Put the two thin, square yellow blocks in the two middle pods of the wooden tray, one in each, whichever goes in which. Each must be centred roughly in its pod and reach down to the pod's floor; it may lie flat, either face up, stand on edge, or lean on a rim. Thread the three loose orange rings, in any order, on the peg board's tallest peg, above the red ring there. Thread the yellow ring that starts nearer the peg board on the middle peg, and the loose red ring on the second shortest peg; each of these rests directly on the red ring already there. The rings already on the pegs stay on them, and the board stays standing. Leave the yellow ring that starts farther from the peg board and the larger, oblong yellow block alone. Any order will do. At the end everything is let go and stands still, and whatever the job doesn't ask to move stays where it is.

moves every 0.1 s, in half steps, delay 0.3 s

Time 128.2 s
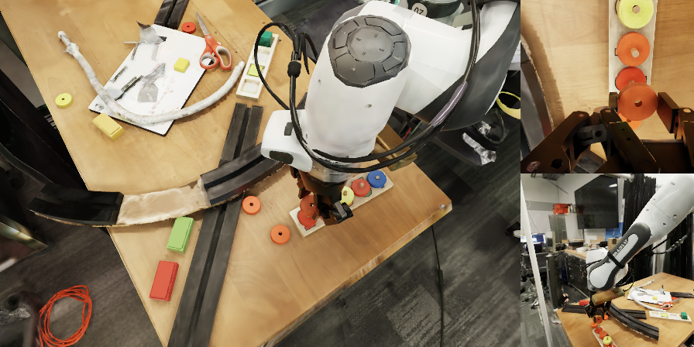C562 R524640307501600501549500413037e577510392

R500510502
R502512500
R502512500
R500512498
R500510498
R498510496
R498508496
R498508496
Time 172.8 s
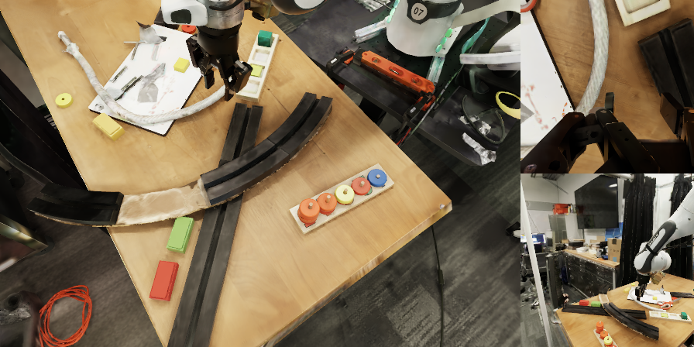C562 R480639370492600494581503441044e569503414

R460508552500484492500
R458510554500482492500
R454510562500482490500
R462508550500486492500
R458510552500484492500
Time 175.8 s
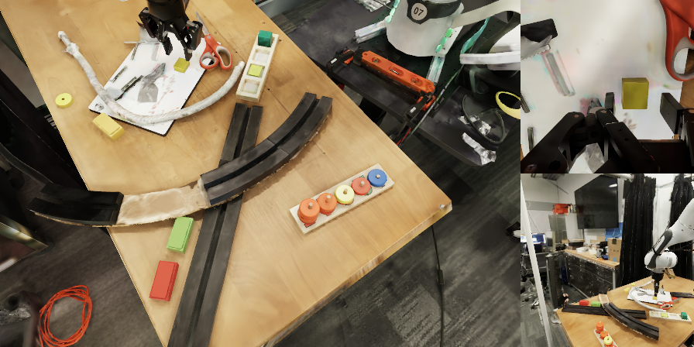C562 R454647405500600500593500464044e551514418

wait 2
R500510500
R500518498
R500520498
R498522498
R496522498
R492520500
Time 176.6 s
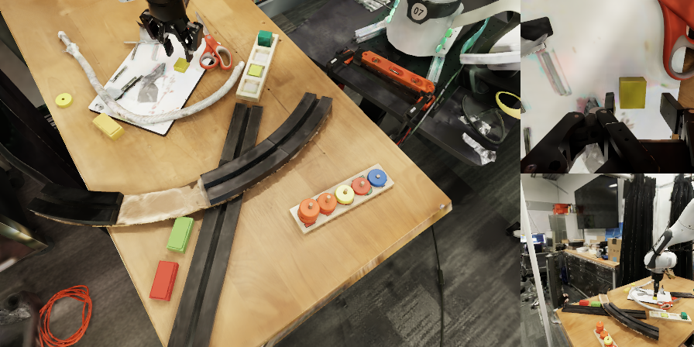C562 R455648404501600500593499464044e550515418

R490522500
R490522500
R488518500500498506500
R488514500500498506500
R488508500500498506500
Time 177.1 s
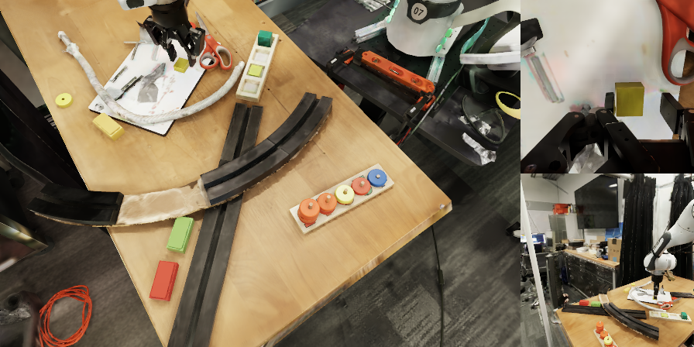C562 R456652404503600500593497464044e549516417

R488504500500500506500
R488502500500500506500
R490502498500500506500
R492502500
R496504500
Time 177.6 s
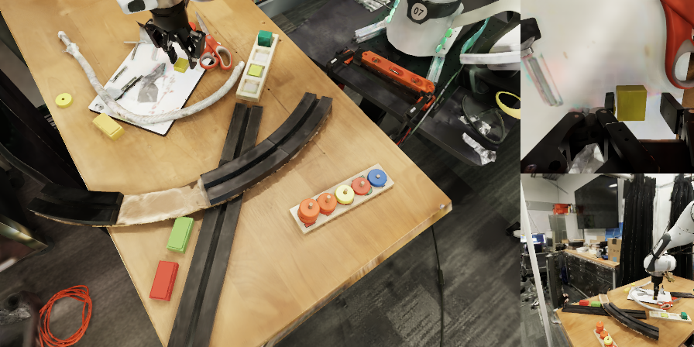C562 R456653404503600500593497465044e548517417

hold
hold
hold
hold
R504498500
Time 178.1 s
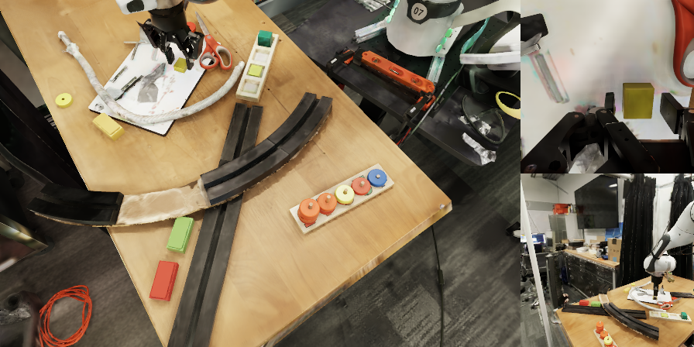C562 R454654404501600500594499465044e547517417

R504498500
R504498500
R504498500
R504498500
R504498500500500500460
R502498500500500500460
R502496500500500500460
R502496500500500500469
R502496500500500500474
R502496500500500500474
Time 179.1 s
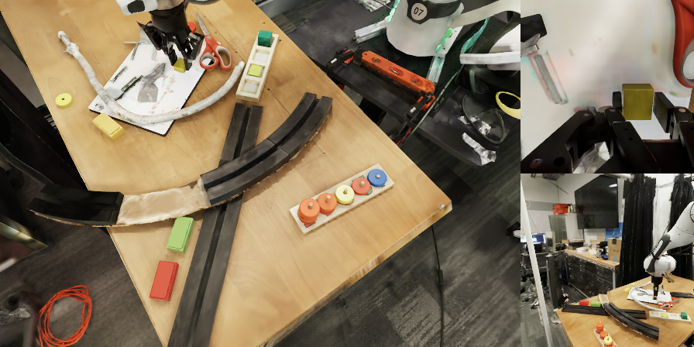C562 R454654404501600500594499465029e547517417

R502496500500500500474
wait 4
R502482500
R504464500
R534436506500498500490
R564412514502496498490
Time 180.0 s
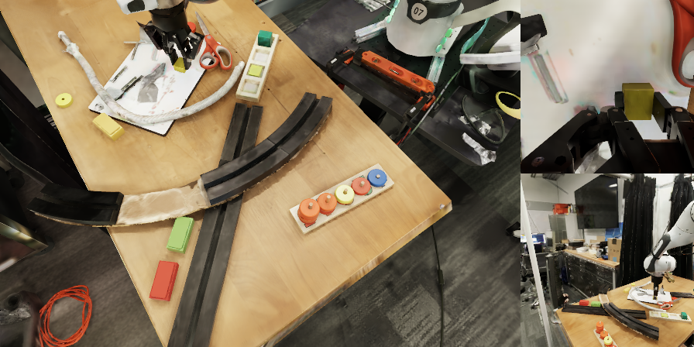C562 R454654404500600500594500465027e548517417

R594418520502494496490
R608428524504492496490
R616444528504492496490
R590466524504494496490
R586474524504494498490
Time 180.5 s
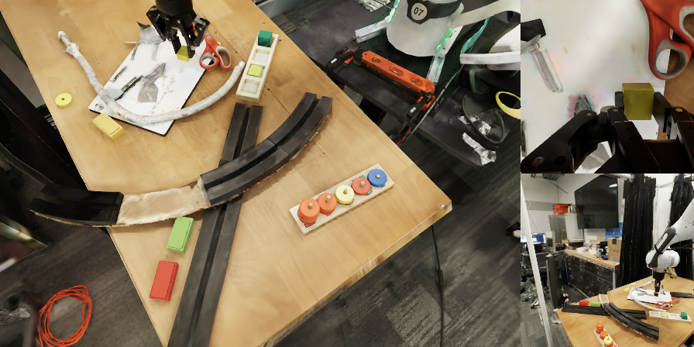C562 R460643404499600498594501466027e556510420

R584478524504494498490
R590478526504494500490
R568482522504496502490
R570484522504496504490
R574486522502494504490
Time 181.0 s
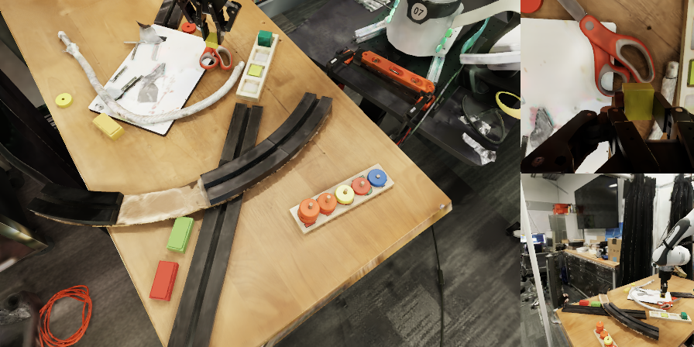C562 R477638407501600499595498469027e569502424

R586490524502494502490
R564490520
R560508518
R550524516502496504490
R548536516504496504490
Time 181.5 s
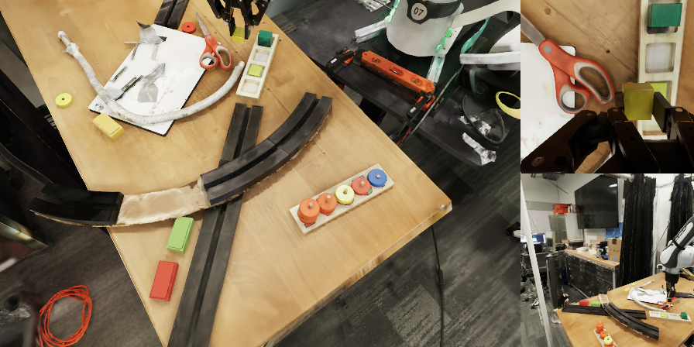C562 R492637410502600499596498472027e580497429

R534532514504496504490
R516532512
R500528508
R490528506
R484530504
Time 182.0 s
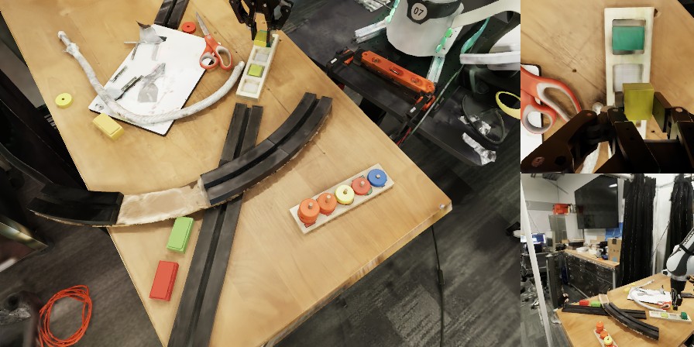C562 R503642412502600499596498473027e584496430

R482532504
R480530504
R482530502
R482530502
R480528500
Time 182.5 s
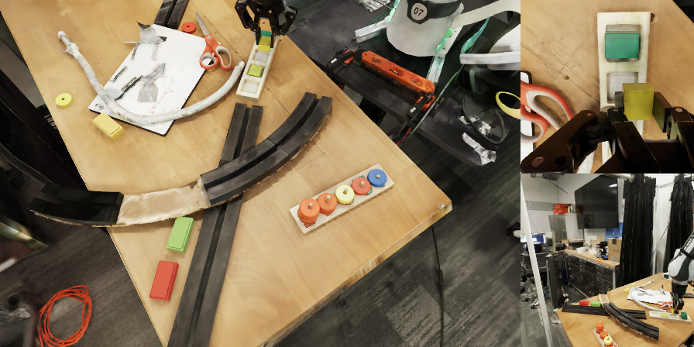C562 R505646413500600500597500474027e582497430

R480522500
R480516500
R480512500
R480508498
R480508498
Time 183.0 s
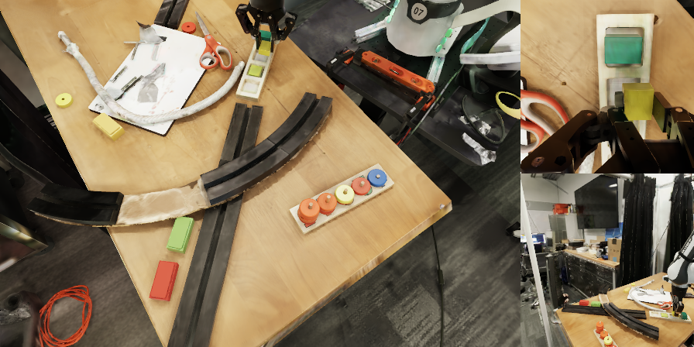C562 R505649413500600500597500474027e579498428

R484506500
R488504500
R494502502
hold
hold
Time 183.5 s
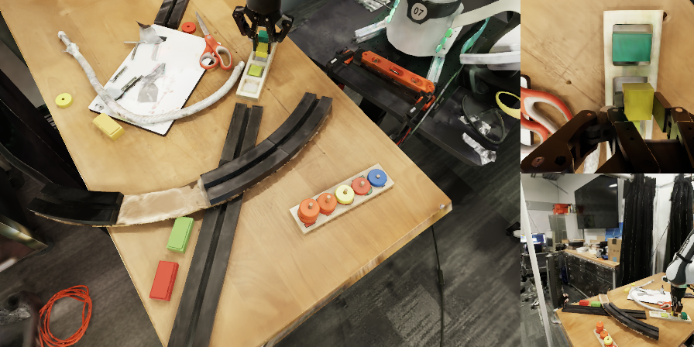C562 R503651413500600500597500474027e577498427

R504498500
R504498500
R504498500
R504498500
R504498500
R504498500
R504498500
hold
R502500500
R502504500
R502508500
R502512500
R500516500
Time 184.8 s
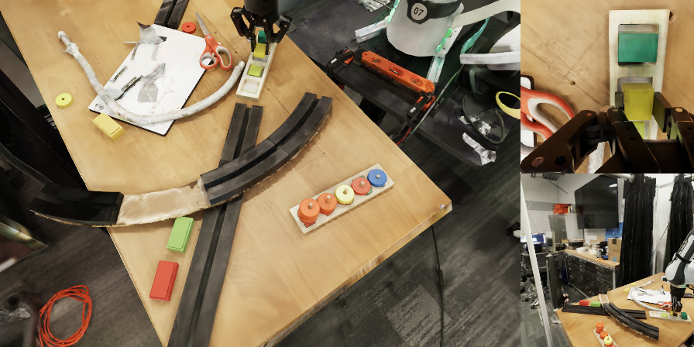C562 R502651413500600500597500474027e576499427

R500518500
R498522500
R498518500
R496516498
R496512496
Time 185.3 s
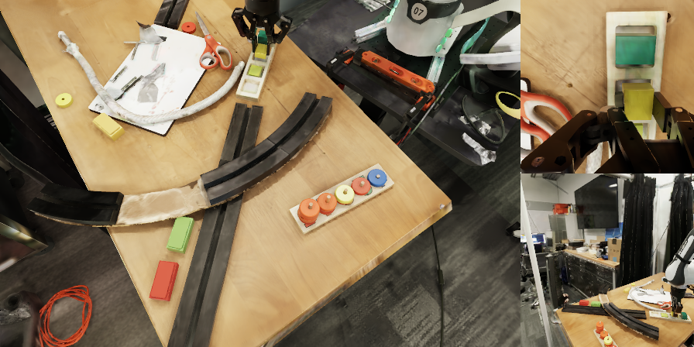C562 R502652413500600500597500474027e575499426

R496510496
R496508496
R496508496
R496508498
R496506498
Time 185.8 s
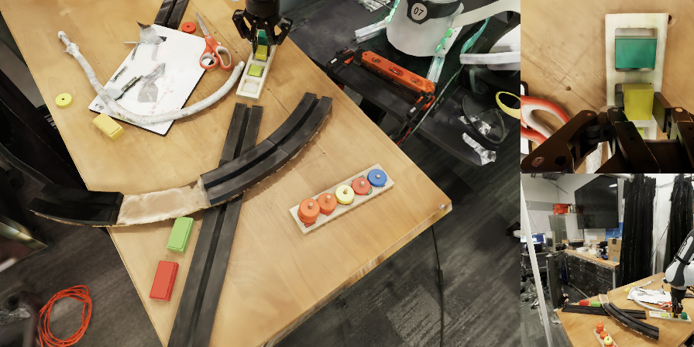C562 R503653413500600500597500474027e574499426

R496504500
R496500502
R496498502
R496498502
R496498502
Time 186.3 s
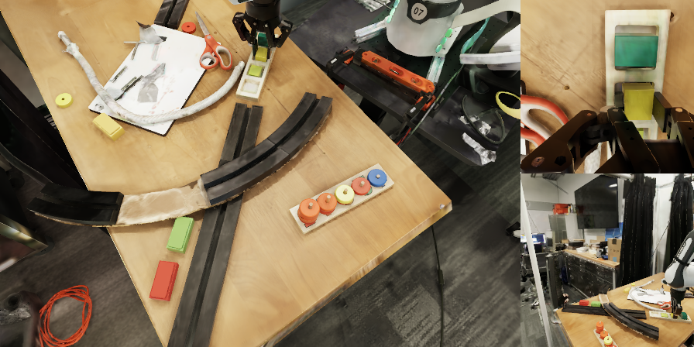C562 R503654413500600500597500474027e573500425

hold
hold
hold
hold
hold
R502500500500498498514
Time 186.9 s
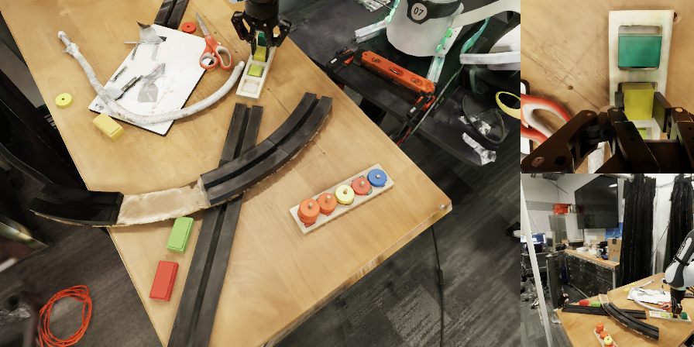C562 R502654413500600500597500474027e573500425

R502500500500498498510
R502500500500498498510
hold
hold
hold
hold
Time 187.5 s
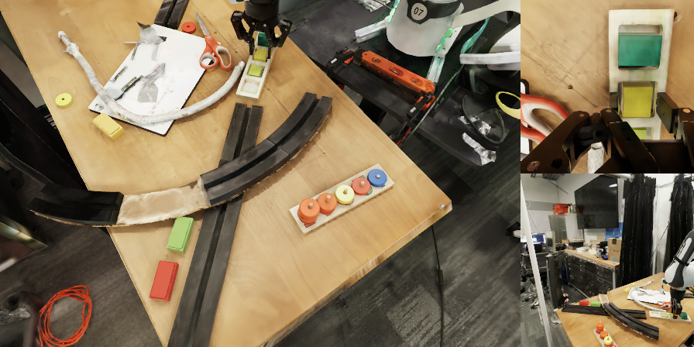C562 R502654413500600500597500474037e573500425

hold
hold
hold
hold
R500480500
